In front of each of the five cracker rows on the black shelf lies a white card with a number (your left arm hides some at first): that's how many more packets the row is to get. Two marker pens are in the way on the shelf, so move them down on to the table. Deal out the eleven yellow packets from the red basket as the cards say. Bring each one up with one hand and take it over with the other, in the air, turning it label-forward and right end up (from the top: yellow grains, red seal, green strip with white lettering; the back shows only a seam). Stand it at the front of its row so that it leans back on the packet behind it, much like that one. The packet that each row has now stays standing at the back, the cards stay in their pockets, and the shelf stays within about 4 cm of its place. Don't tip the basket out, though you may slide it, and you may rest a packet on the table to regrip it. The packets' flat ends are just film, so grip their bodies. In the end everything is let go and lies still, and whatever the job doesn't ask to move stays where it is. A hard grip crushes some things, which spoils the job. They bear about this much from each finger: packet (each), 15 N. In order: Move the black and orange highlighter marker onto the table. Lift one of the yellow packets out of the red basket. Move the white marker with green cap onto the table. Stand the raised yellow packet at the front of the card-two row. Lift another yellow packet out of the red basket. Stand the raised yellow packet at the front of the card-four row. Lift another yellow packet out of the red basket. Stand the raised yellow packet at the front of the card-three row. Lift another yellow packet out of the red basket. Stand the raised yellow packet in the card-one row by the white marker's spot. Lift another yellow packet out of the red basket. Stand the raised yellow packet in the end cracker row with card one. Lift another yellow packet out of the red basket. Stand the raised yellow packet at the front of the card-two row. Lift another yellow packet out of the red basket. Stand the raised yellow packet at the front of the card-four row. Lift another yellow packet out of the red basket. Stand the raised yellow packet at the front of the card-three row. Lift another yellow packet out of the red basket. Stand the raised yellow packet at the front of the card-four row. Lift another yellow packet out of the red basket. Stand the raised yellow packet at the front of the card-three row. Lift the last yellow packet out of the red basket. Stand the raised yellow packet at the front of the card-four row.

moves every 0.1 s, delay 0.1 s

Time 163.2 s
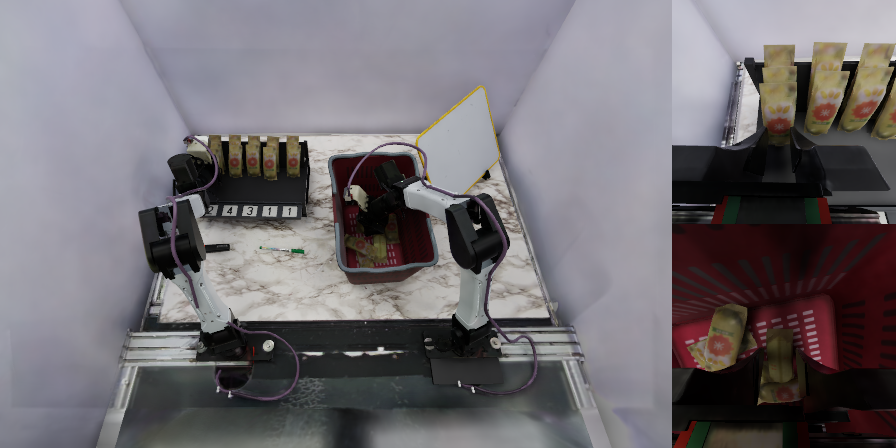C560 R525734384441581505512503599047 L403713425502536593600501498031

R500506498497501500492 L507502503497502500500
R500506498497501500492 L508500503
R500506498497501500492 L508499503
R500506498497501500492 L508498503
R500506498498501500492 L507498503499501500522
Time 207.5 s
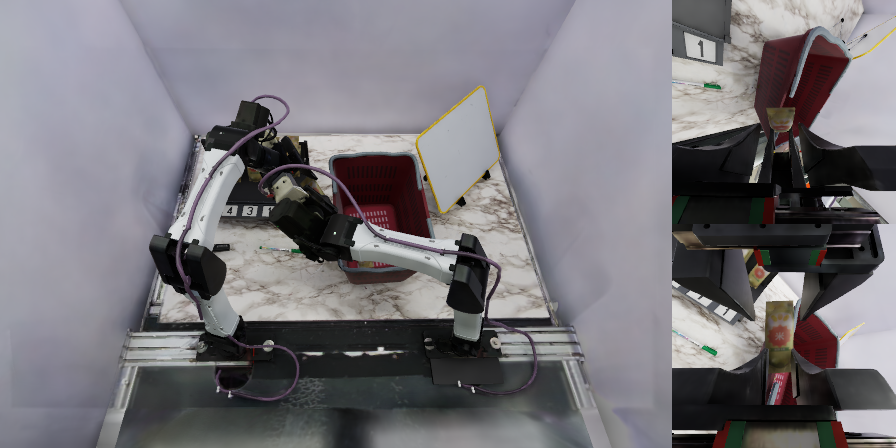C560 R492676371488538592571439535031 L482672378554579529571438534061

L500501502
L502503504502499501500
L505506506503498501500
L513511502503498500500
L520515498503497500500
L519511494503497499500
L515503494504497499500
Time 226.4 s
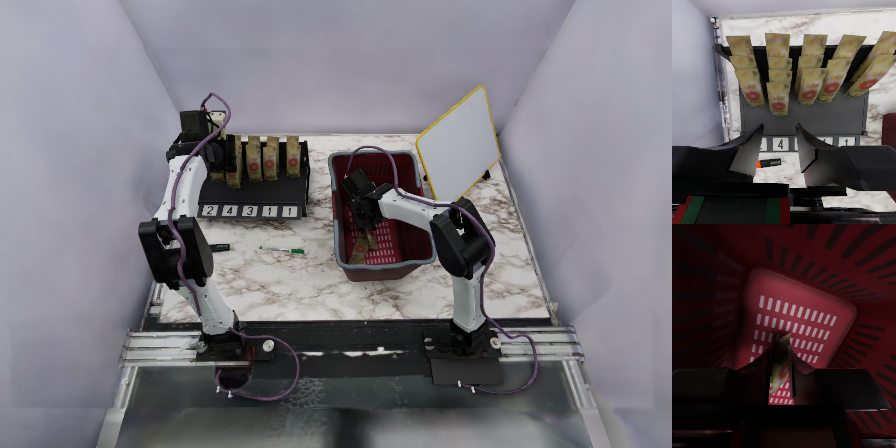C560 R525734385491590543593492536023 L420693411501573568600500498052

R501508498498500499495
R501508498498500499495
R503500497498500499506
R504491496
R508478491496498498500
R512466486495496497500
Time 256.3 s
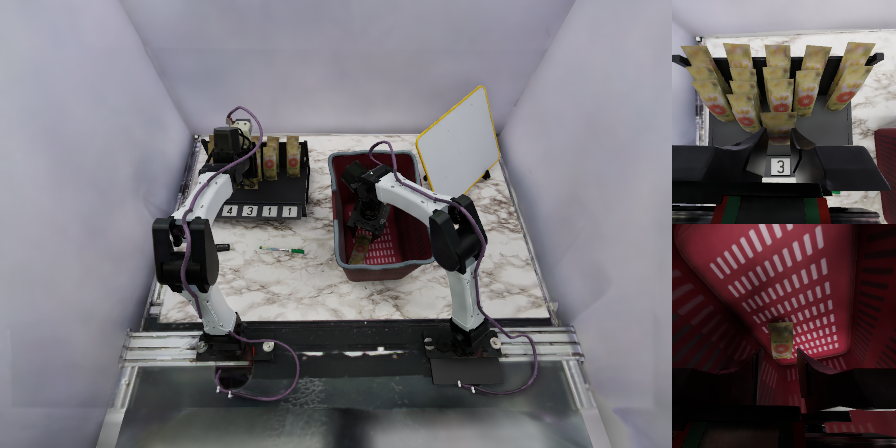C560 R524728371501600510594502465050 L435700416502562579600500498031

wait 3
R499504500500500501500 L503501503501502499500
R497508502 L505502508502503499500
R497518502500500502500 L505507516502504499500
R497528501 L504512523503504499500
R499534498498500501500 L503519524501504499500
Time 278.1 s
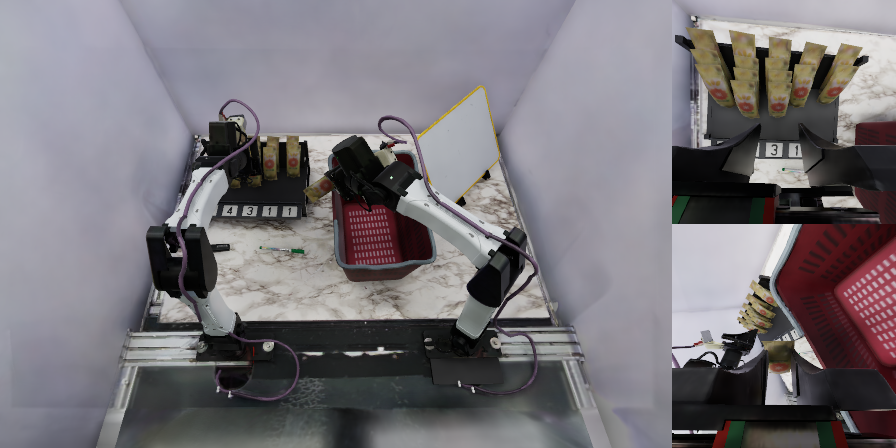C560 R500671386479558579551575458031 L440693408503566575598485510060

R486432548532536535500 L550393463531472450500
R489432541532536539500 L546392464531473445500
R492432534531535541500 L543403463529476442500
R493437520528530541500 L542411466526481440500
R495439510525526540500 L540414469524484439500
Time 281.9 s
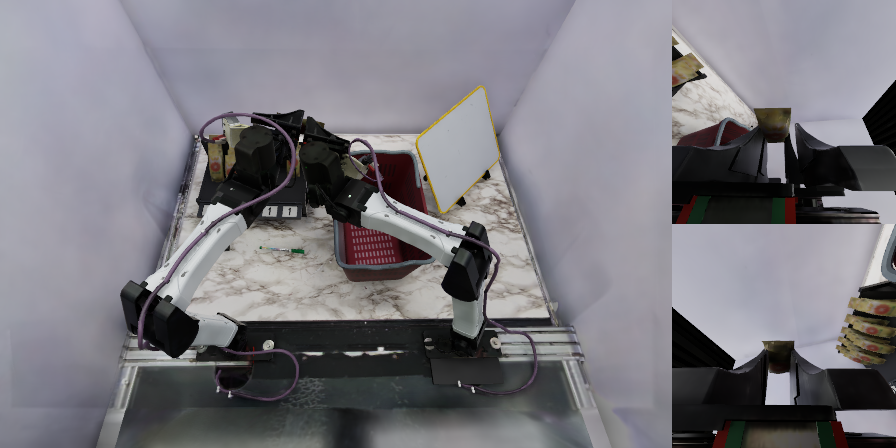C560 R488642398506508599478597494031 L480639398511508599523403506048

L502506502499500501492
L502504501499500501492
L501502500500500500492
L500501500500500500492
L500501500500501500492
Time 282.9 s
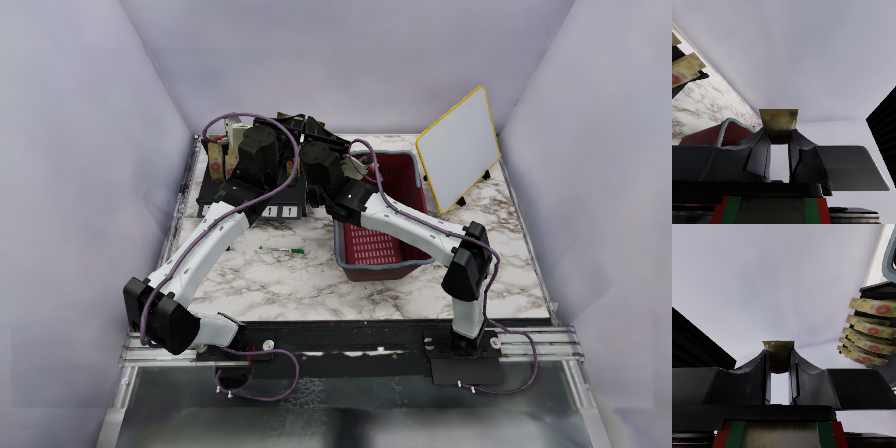C560 R489642399507507599477597494031 L480641399511510599524403507031

R503501497499499499522
R506500490500500499518 L500501502500502501500
R510496484 L500501503500503503500
R518492469 L498505509499504505500
R524490457501502502500 L494508516498503507500
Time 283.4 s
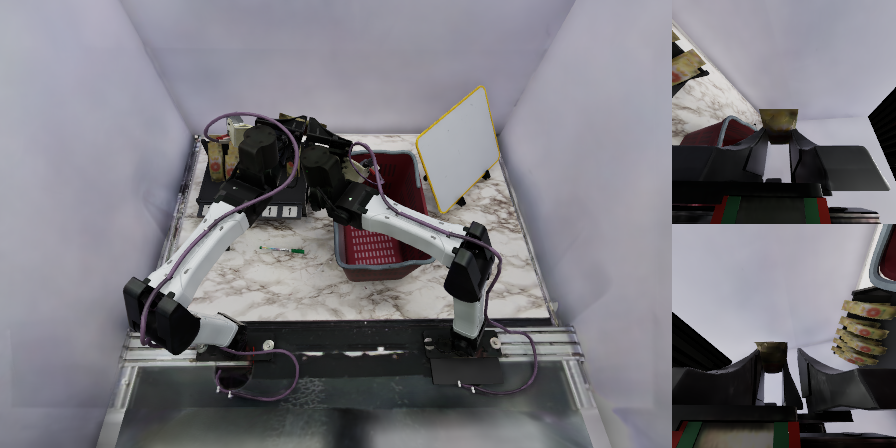C560 R490645397507509599480598493052 L482642398514511598526404507031

R533489449 L478527517495504519500
R543485449502501504500 L468543514493506530500
R545482463503502505500 L454561508489510543500
R540481476503503505500 L445580504485512552500
R523481487503503505500 L438590500482514555500
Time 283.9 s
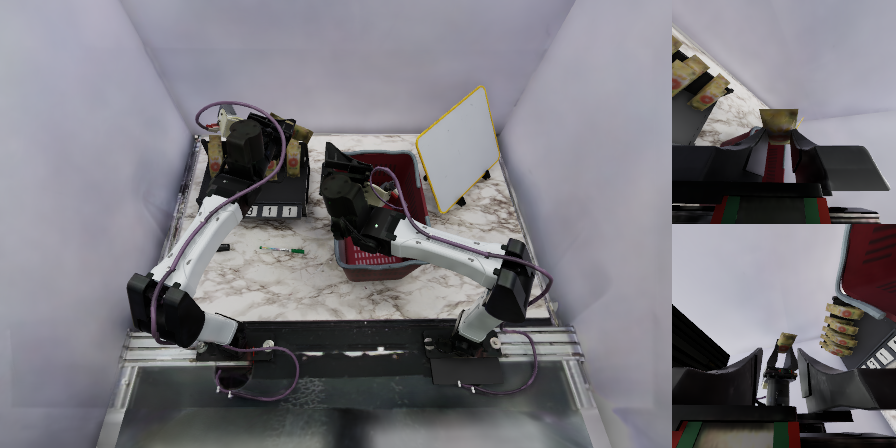C560 R501647381504510599483598491052 L470651404514519597549413510031

R509490494502502503500 L435590498481516555500
R503494497501502502500 L435588497481519552500
R503494497501502502500 L435587497481520551500
R502493497501502503500 L435584497481520548500
R501493498501502503500 L435579498482520545500
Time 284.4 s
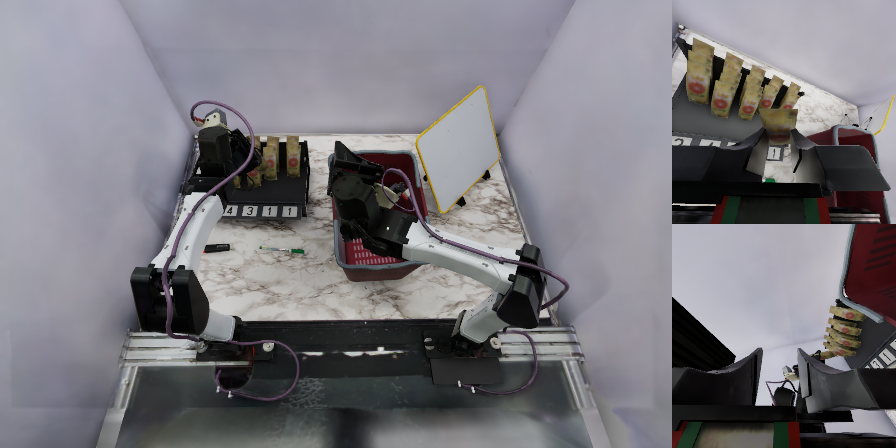C560 R504645380505509599482598492052 L440680406507545589593464511031

R500492498502502503500 L441568501485518538500
R499491499502502503500 L446561504487515532500
R499491500502502503500 L464548504490510521500
R499492500502502503500 L479535506493506513500
R499491500502501503500 L491520504496504506500
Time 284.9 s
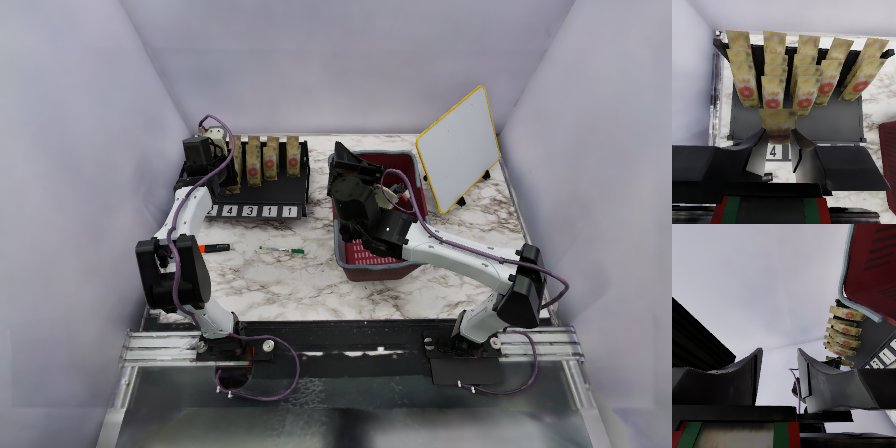C560 R504645379506509599481598492052 L422700408501560580600498500031

R499491500502501503500 L495511502498502502500
R499491500502501503500 L496506501
R499492500502501503500 L496505501
R499492500501501503500 L496505500
R500493500 L496505500
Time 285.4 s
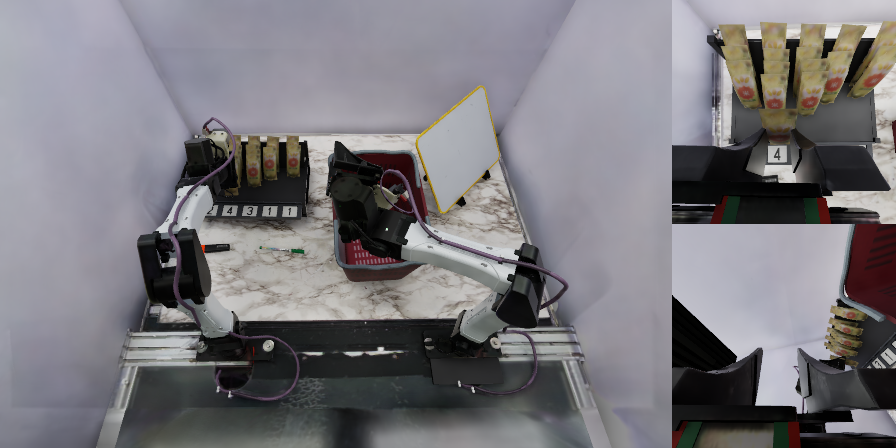C560 R504644379506509599480598493052 L421701408502560580600500498031

R501494500 L496505500
L496506500
R501502500 L496505500
R500502500 L497503500
R500502500
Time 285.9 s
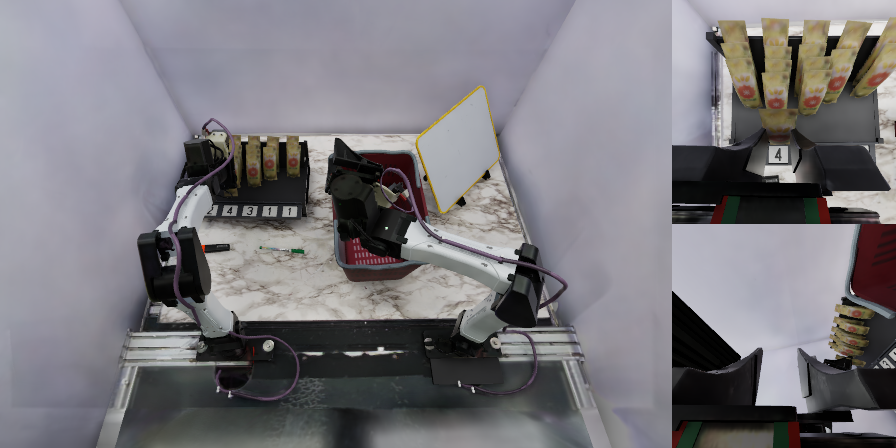C560 R504642379507508599478597494052 L420702408502561579600500498031

R500502500
R500502500
hold
hold
hold
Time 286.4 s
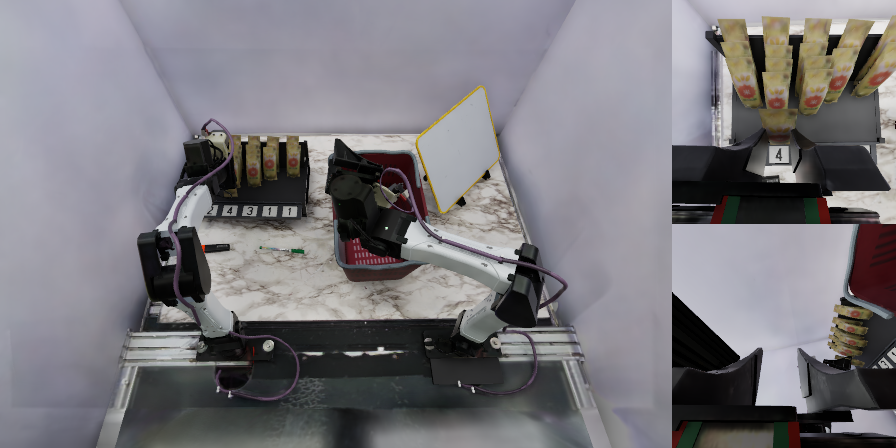C560 R504643379507508599478597493052 L420703408502561579600500498031

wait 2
L500499505501498501500
L500500510503497502500
L500505519504497501500
L499509526505496501500
L501515523501497501500
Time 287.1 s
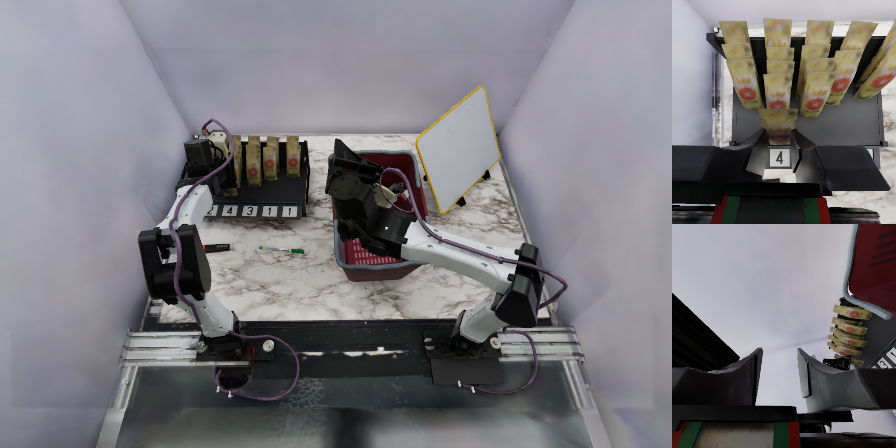C560 R504643379507508599479597493052 L420704410501560580600500499031

L503515517498497500500
L505509511496499501500
L505504507495499501500
L505502505495499501500
L505504502495499501500
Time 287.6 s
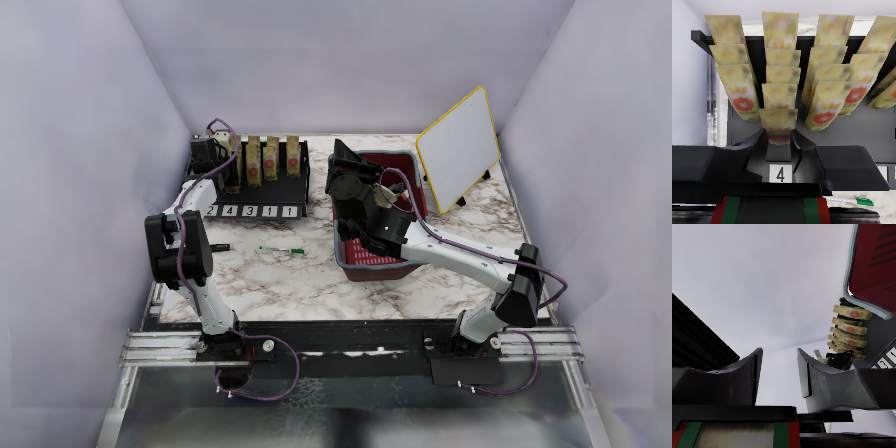C560 R504643379507508599479597493052 L419709416499563578600501500031

L505505500495500501500
L505505499496500500500
L505503499
L505503499
L505502498498500501522
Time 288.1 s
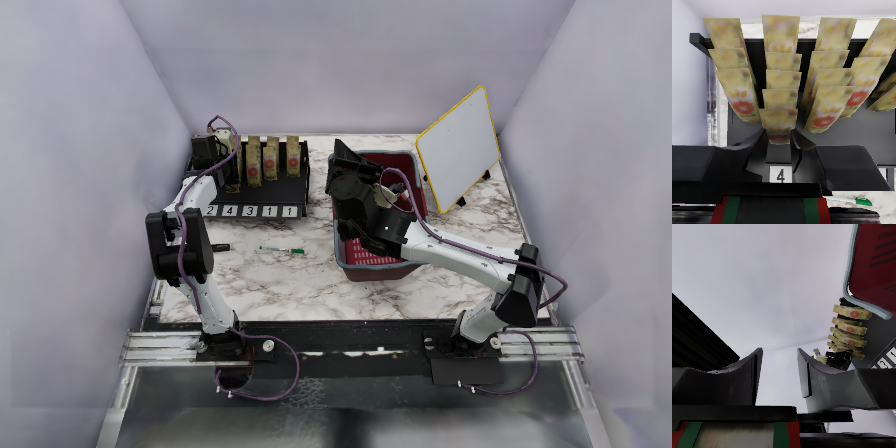C560 R504643379507508599479597493052 L419710417499564577600501500031

L505501498498499501521
L505502495497500501517
L505502491497500500500
L504497484496501499500
L505490477495501499500
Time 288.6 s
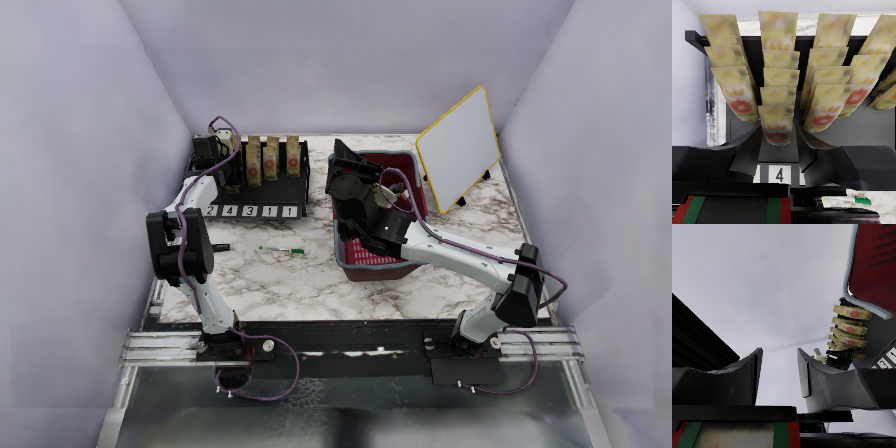C560 R504643379507508599479597493052 L419710416500565576600501500051

L504476464495501499500
L504461454497501499500
L504448440
L505447429500502499500
L502459428499501500500
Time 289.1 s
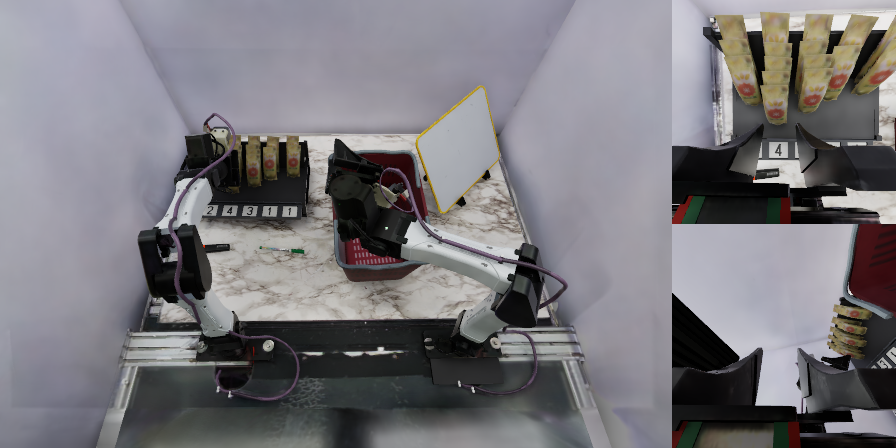C560 R504643379506509599479597493052 L421698406500566576600501499051

L500473433498500500500
L500491455497500500500
L500505474496500499500
L500512486495500499500
L500515490495500499500
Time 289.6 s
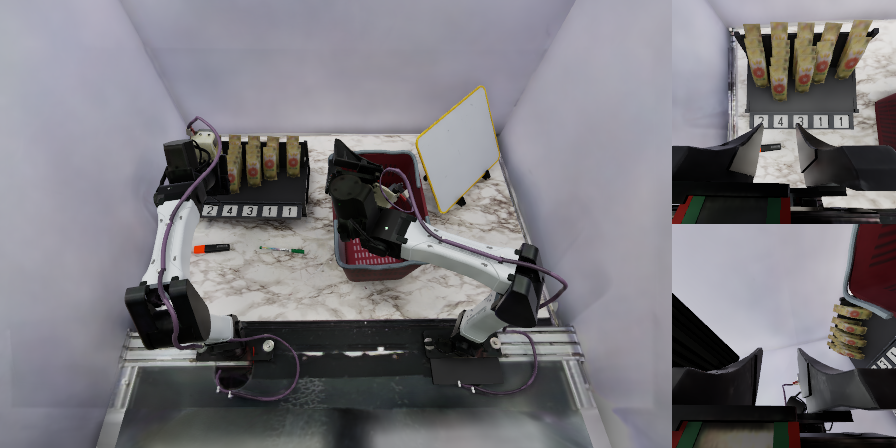C560 R504643379506509599479597493052 L421684390500561579600502499051

L500514491496500499500
L500513491496500499500
L500512492496500499500
L500510492497500499500
L500508493497500499500
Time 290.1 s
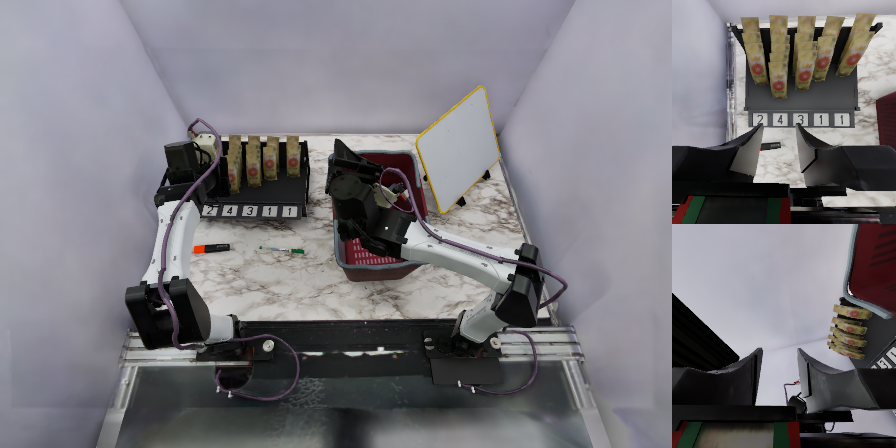C560 R504643379506509599479597493052 L421686389500563578600502499051

L500506494
L500500497
L500497499
L500497499
L500497499
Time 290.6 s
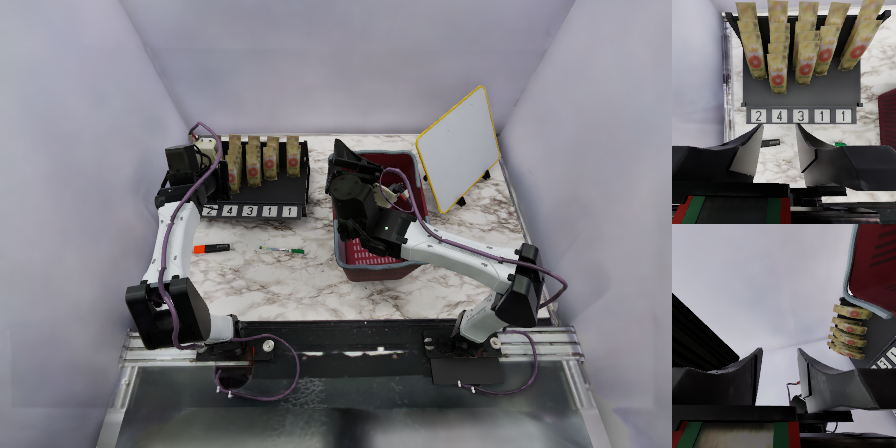C560 R504643379506509599479597493052 L421688388500565576600501499051

L500497500
L500498500
hold
hold
hold
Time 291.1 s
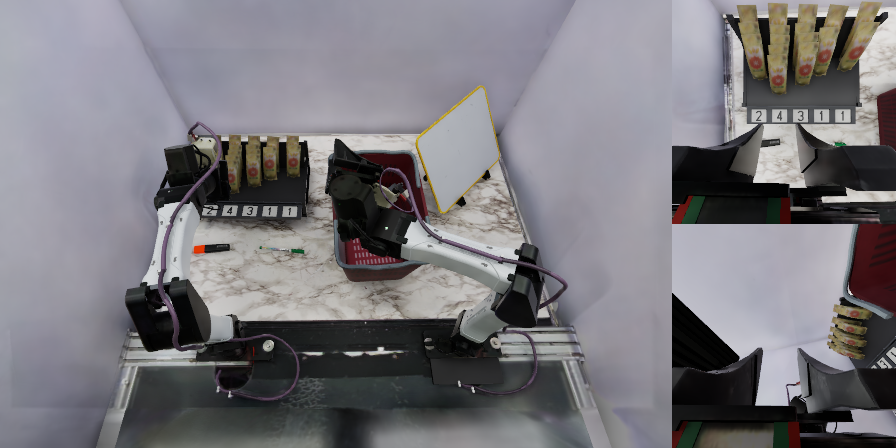C560 R504643379506509599479597493052 L421688388500564576600501499051

hold
hold
hold
hold
hold
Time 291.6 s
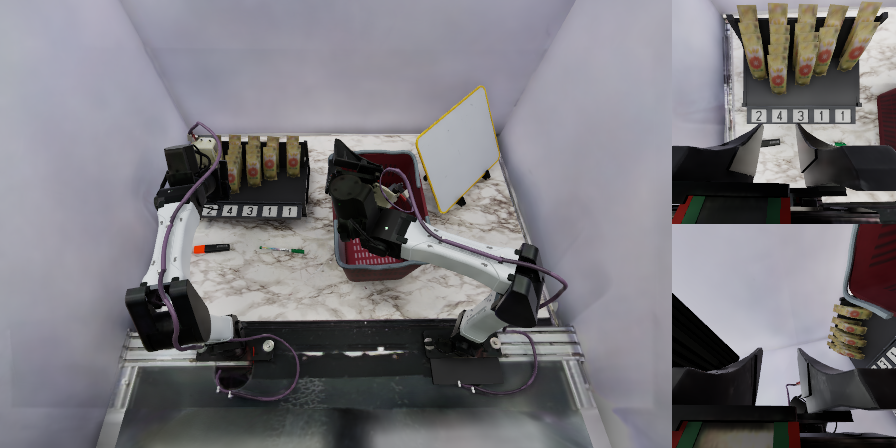C560 R504643379506509599479597493052 L421688388500564576600501499051

hold
hold
hold
hold
hold
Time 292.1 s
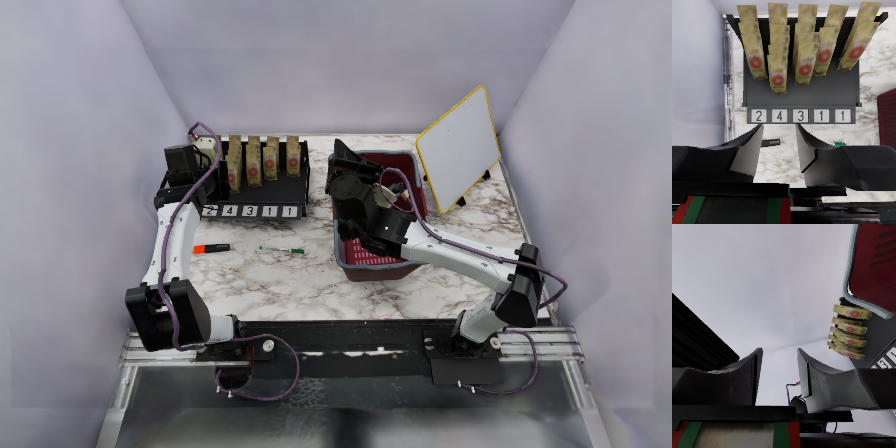C560 R504643379506509599479597493052 L421688388500564576600501499051

done
